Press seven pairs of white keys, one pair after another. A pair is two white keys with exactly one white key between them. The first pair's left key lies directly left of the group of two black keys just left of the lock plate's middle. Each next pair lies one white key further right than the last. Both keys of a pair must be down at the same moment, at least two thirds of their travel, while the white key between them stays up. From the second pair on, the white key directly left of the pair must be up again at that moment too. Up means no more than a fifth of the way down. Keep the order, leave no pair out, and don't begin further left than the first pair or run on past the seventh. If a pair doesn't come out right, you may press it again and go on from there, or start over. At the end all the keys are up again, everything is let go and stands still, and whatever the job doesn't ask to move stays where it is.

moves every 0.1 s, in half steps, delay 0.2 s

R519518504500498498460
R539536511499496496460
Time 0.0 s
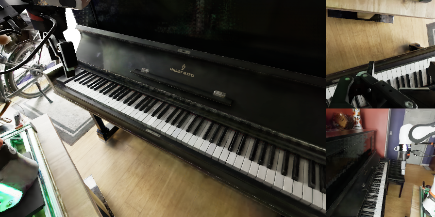C545 R427562352475597504431479570087e355467276

R558556515498494492460
R568570513498492492464
R574576512498490492473
R576578512498490492483
R576578512496490493492
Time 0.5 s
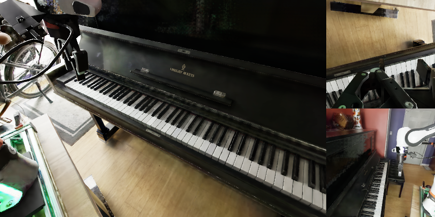C545 R435570355480598504429482568047e361463281

R576576512496490493500
R576576512496490493500
R578574513498490492500
R580574515498490492500
R580574515496490493500
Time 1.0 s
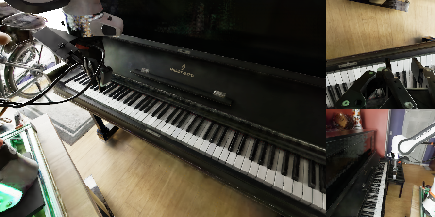C545 R446584358485599503425487565039e374459293

R580576515496490493500
R578578515496490493500
R578580515496490493500
R576582515496490493500
R576582515496490491500
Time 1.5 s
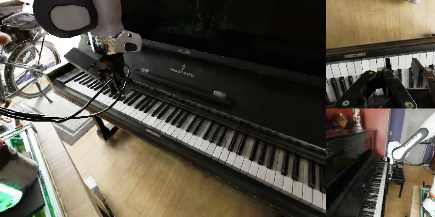C545 R458598360490599502421491561039e389459306

R576584515498490490500
R573580516498490492500
R564572514499492494500
R558562513499494494500
R549550511499494496500
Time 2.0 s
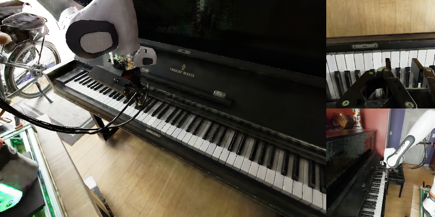C545 R469612363496600500418496557039e402463319

R542542508499496496500
R536532507
R531526504502496498500
R527522503
R525520501
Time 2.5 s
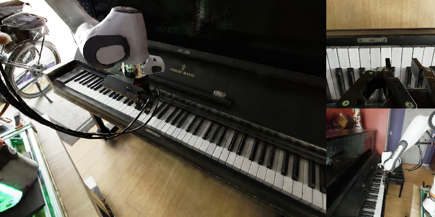C545 R475619365498600499417499555039e410467326

R525520501502498498500
R525520501
R521516502
R516512501
R515508501
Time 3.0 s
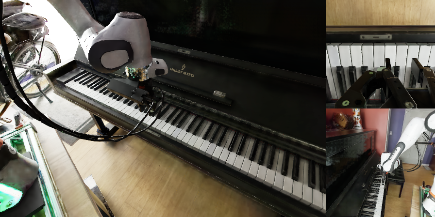C545 R477622365499600500416500554039e413469328

R512504500
R510504500
R508502498
R504502501
hold
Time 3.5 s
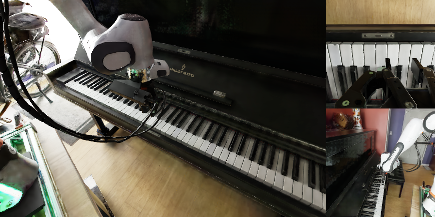C545 R479623365500600500416500554039e414470329

hold
hold
hold
hold
hold
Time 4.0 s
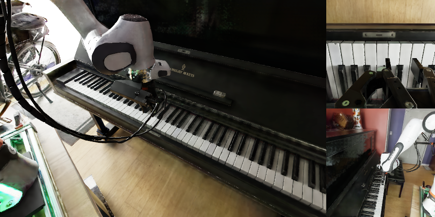C545 R479623365500600500416500554039e415470329

hold
R500506498
R502512498
R502518498
R502522498
R502522500
R504522499
R504522499
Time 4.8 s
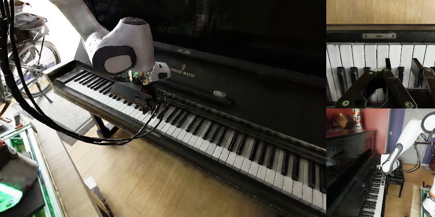C545 R479626365500600500416499554039e416471330

R504522499
R504518499
R504518501
R504518501
R504520501
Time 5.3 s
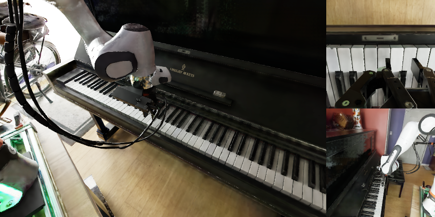C545 R479629365500600500416499554039e418473332

R504522499
R504522499
R504522499
R504522499
R504522501
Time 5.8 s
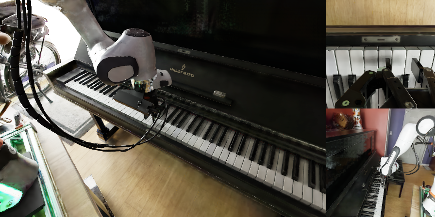C545 R480633365500600500416499554039e421475333

R504518501
R502516502
R502516500
R502518500
R502518500
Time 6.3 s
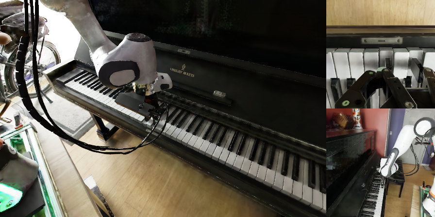C545 R480635365500600500416499554039e422477334

R502518500
R500522500
R500500500
hold
hold
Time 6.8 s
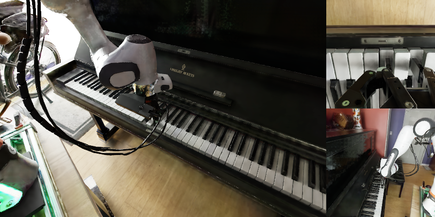C545 R481636365500600501416500554039e423477334

hold
R498504498
R498508498
R498512498
R498516498
R498520498
R498524498
R498528498
R500500500
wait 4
R497472496
R497444495
R515452483
R531468469
R524498469
R515522475
R505528485
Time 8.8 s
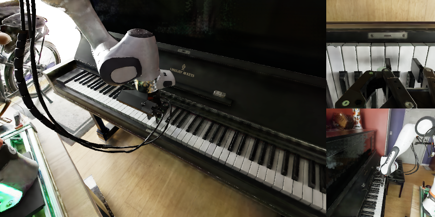C545 R484632363501600501416500554039e422476333

R501528494
R502522500
R502518502
R502516502
R503516504
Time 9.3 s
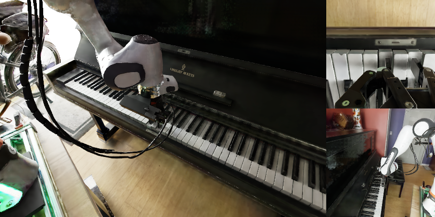C545 R485636361499600500416499554039e424478333

R502520502
R502526502
R504484501
R506444499
R522452488
R535464473
R529494470
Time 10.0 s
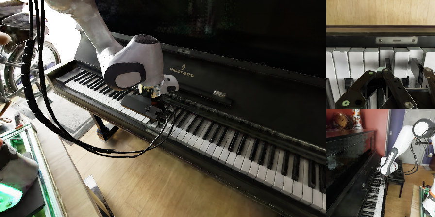C545 R486634362500600501416500554039e425478333

R515522475
R505528485
R499528496
R500522502
R503516504
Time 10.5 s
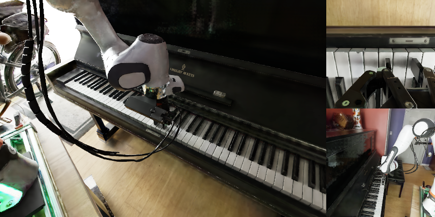C545 R490635358500600500416500554039e426478331

R502516502
R502516502
R502520502
R502526502
R504484501
R504444499
R522452488
R535464473
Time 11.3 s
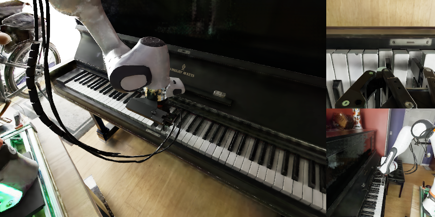C545 R490635358500600500416500554039e427479332

R529494470
R515522475
R503528485
R499528496
R500522502
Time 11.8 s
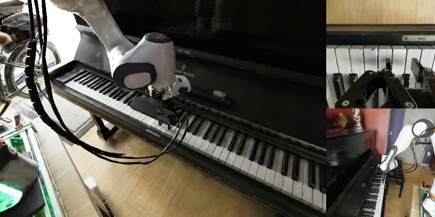C545 R495634355500600500416500554039e427479330

R503518504
R503516504
R503516504
R502520502
R502526502
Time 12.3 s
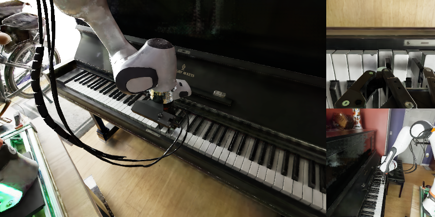C545 R495636355499600499416499554039e429480331

R504484501
R504442499
R522452488
R535464473
R527496470
R515522475
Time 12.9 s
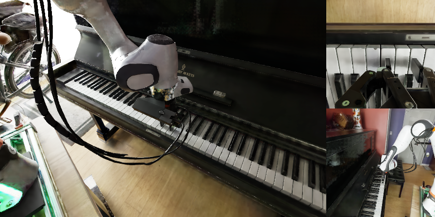C545 R498632355501600501416500554039e429480330

R503530485
R499528496
R501522504
R503516504
R503516504
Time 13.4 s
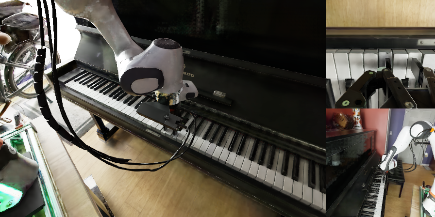C545 R499635351499600500416500554039e430481329

R503518504
R503520504
R503526504
R504484501
R506442501
R522452489
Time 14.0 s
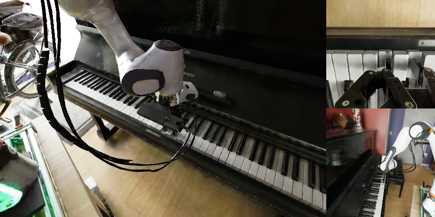C545 R500636351499600500416499554039e431481329

R536464475
R527496472
R515522475
R503530485
R499530496
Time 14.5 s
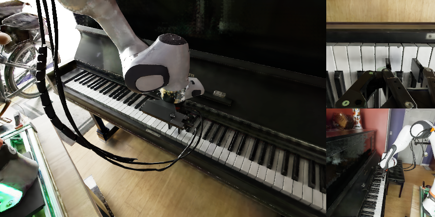C545 R505632349501600501416500554039e431481328

R500522502
R503518504
R503516504
R503516504
R503520504
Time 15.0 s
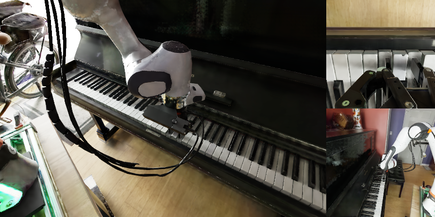C545 R504636348499600499416499554039e433483328

R503526504
R504484501
R506442501
R518450490
R525460481
R525480473
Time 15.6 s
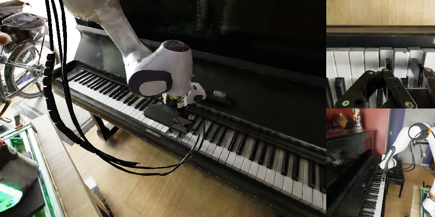C545 R506633349500600500416500554039e433483328

R517494474
R509506482
R502516489
R499520494
R499522496
